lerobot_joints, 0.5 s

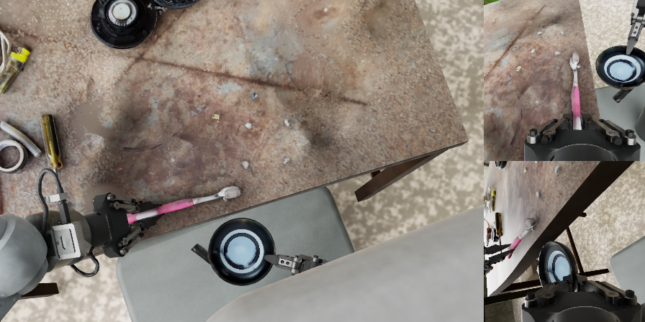R joints 52 -65 -154 124 73 -24 -4, 133 -54 -25, 48 65 -59, -28 -52 -81, 7. L joints 44 -23 26 -121 -4 18 39, 262 84 18, 7 -63 -78, -97 12 -19, 13. Camera 123 -1 1009, 17 -6 -98, -35 -94 0
{"right_j1.pos": 52.3, "right_j2.pos": -64.8, "right_j3.pos": -154.3, "right_j4.pos": 124.4, "right_j5.pos": 73.4, "right_j6.pos": -23.8, "right_j7.pos": -4.1, "right_grip.pos": 8, "left_j1.pos": 44.3, "left_j2.pos": -23.5, "left_j3.pos": 26.1, "left_j4.pos": -121.3, "left_j5.pos": -4.0, "left_j6.pos": 17.5, "left_j7.pos": 39.3, "left_grip.pos": 15}

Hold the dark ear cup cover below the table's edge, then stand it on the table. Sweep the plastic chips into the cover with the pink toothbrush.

{"right_j1.pos": 53.9, "right_j2.pos": -65.4, "right_j3.pos": -155.1, "right_j4.pos": 124.6, "right_j5.pos": 73.1, "right_j6.pos": -24.1, "right_j7.pos": -2.7, "right_grip.pos": 0, "left_j1.pos": 41.7, "left_j2.pos": -24.0, "left_j3.pos": 27.2, "left_j4.pos": -119.4, "left_j5.pos": -0.8, "left_j6.pos": 10.8, "left_j7.pos": 45.7, "left_grip.pos": 0}
